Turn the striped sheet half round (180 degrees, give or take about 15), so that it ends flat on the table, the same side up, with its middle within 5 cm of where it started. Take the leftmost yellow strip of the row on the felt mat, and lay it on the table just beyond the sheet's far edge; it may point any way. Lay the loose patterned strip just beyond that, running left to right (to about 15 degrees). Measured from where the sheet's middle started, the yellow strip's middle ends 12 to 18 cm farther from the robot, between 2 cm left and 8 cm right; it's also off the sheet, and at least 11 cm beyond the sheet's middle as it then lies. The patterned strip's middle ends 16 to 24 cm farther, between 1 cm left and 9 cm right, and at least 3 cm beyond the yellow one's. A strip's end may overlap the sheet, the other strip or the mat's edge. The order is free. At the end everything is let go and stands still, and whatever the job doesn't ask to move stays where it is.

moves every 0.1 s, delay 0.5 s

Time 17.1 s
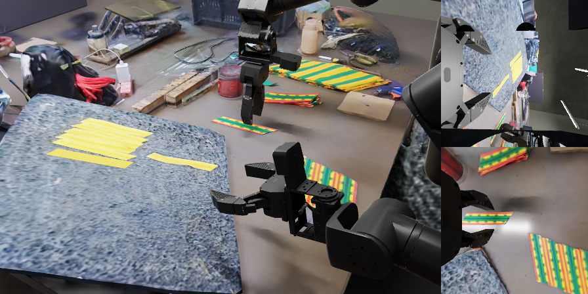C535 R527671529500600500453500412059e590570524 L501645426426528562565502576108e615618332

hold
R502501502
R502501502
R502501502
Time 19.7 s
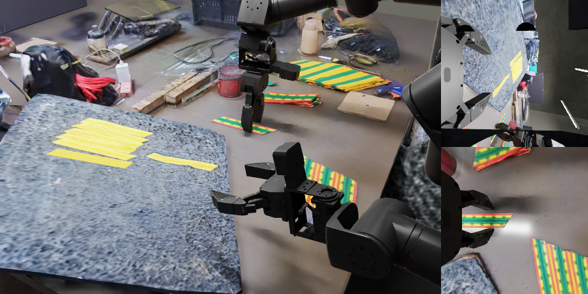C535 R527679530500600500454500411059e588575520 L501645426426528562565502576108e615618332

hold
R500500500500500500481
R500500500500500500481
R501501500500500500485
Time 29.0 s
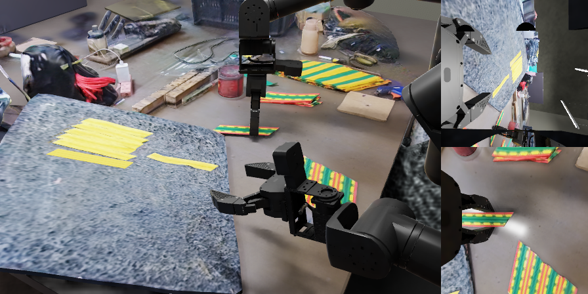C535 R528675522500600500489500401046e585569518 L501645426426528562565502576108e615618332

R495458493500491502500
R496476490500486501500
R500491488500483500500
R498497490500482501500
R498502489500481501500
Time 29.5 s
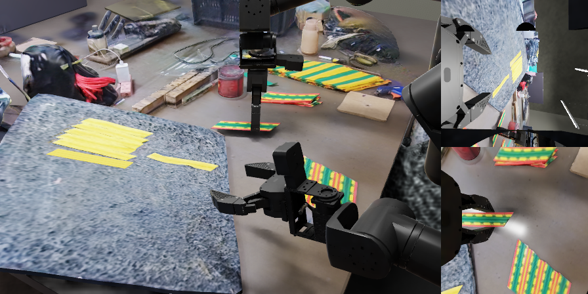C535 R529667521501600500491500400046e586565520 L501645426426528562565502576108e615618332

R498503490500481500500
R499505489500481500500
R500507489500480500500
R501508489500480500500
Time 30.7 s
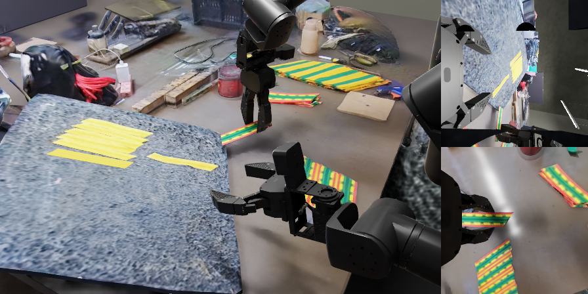C535 R527667509500600499564500423046e585555519 L501645426426528562565502576108e615618332

R502510491499493500500
R501508494499496500500
R500507498
R500507499
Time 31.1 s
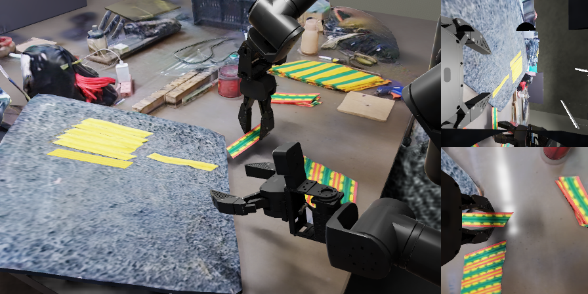C535 R527671506500600501581501441046e585555518 L501645426426528562565502576108e615618332

R499506499e501511502
R499507499500499500500e502513503
R501506497
R500502499500500500514
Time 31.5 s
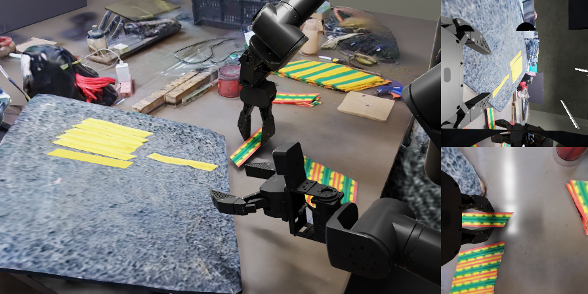C535 R528675503500600500584500446046e585558519 L501645426426528562565502576108e615618332

R499499501500500500508
R498498501500500500505
R498499500
R498499500
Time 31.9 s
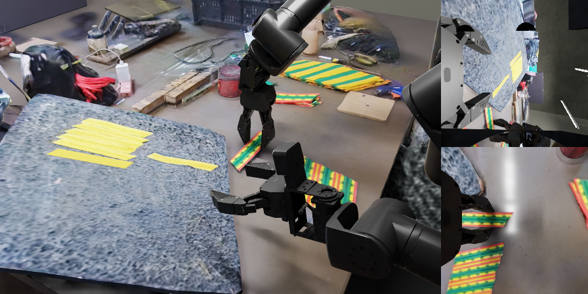C535 R528677503500600500585500448046e585561519 L501645426426528562565502576108e615618332

hold
hold
R499484501 L487495504499497494486
R500470501 L473490508498493489486
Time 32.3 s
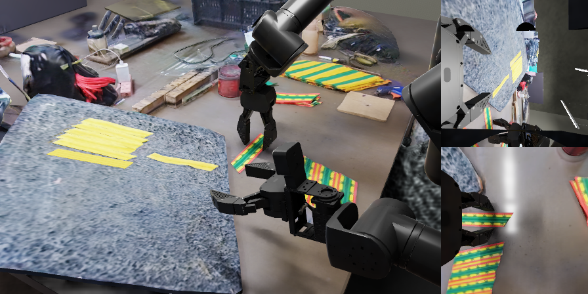C535 R528677503500600500585499447054e585562519 L501645426426528562565502576108e615618332

R499470502 L473480509500494493488e464523508
R507477511 L474480509500494493480e457523511
R517480520 L471485508498493490485
R518483522 L471480510500494493489
R519488522e522491522 L471480509500494494481e451524542
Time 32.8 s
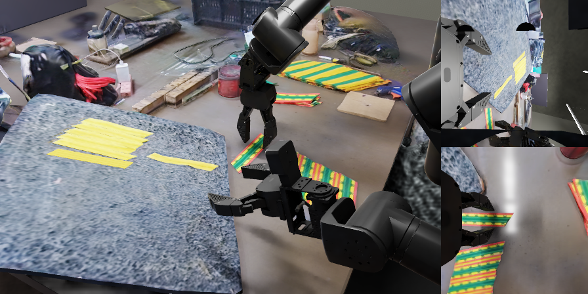C535 R528672503501600500585499448054e586559520 L496646427427537557561498579099e610622335

R522491525e525493523 L471484508499493491485e445520551
R524493526 L468483507499493491489
R523492527 L468482508500493492482
R524492528 L468482509501493491485
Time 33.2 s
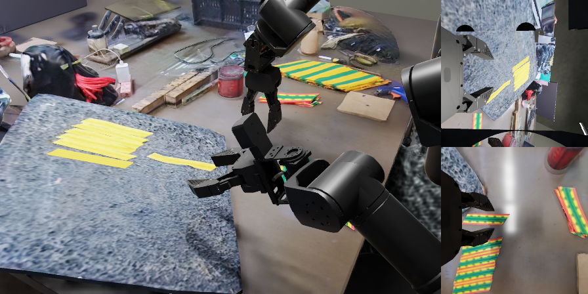C535 R532664509500600500585500448054e592552526 L486641431428548550553491585081e592633347

R524493528 L469485508500493490488e442487521
R524493527 L467492505498492488481e445483514
R524493527 L467494508498492487484e448480509
R523493527 L470496510499494488489
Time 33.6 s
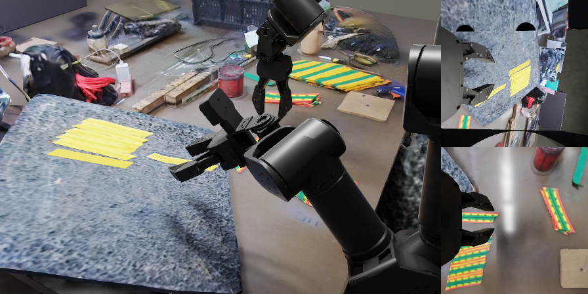C535 R541660519500600500585500448054e601548533 L477637434431560542543487589063e572638367

R524493527 L474499510497494490493
R525492527 L474501509495493491495e450461455
R524492526 L477503509494494491500
R514496515 L473507509493494489500
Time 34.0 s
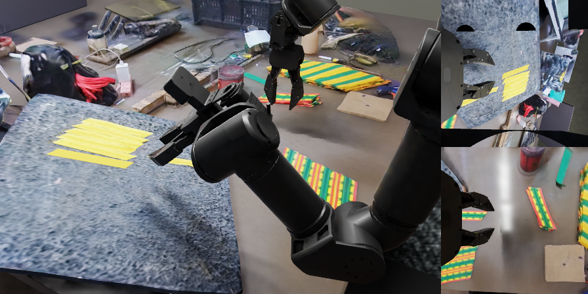C535 R550657529500600500585500448054e612545539 L465632437437570534530482594041e552633374

R505499505 L469508510492492488500e454448502
L475505505493494492500e468460505
L476506505494495493500
L475508507494493491500
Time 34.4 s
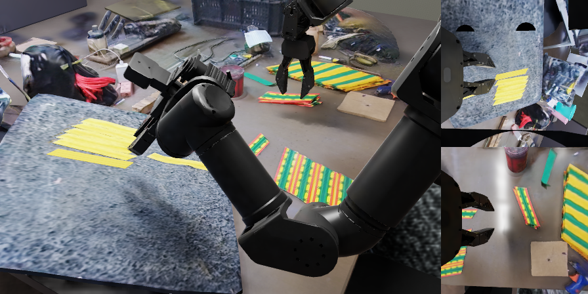C535 R560654540500600500585500448054e622542543 L454632440445580525518482597035e532619366

L477506508495493491500e481468529
L485502503497496496500
L489503503498497497500
L489504504497497496500
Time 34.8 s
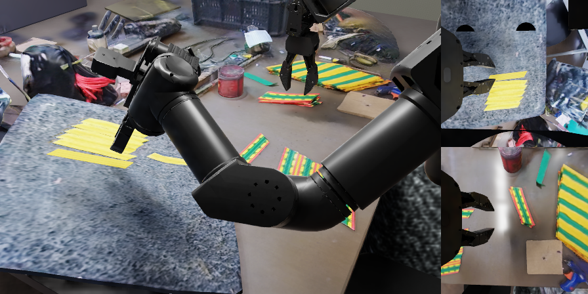C535 R561654541500600500585500448054e625542544 L444635443455589513507489599034e519604367

L488503505497497496500e491476518
L489502503498497496500e492476513
L490501498497498498500
L493501501498498498500
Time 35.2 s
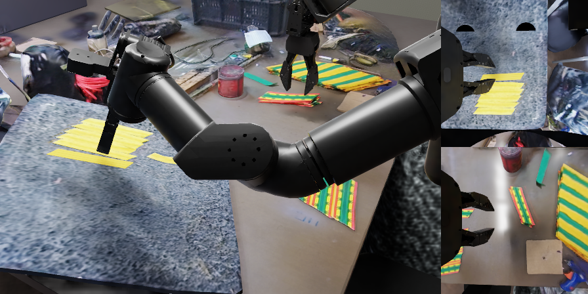C535 R561654541500600500585500447054e625542544 L437637445463593505499494600034e513594377

L495502502499498498500
L494502502499499498500
L494502501498499498500
L495500501
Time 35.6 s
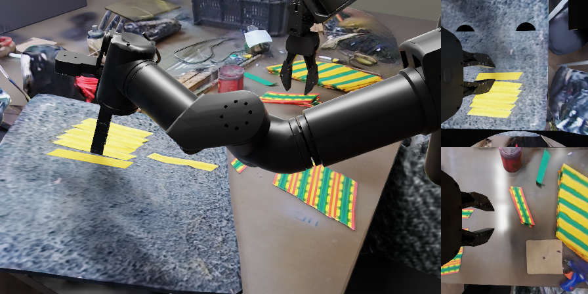C535 R561654541500600500585500447054e625542544 L433639447468595501495497600034e511587383

L497499500
Le498494499
Le499495499
L498499497
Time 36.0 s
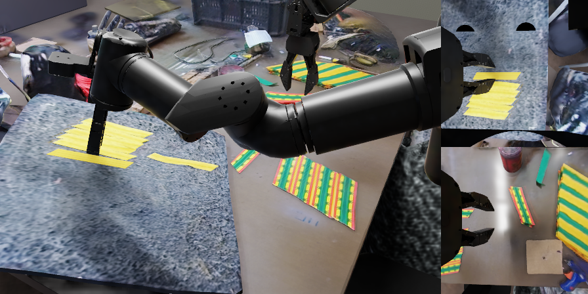C535 R561654541500600500585500447054e625542544 L431640448471596499494499600034e510583388

hold
hold
hold
hold
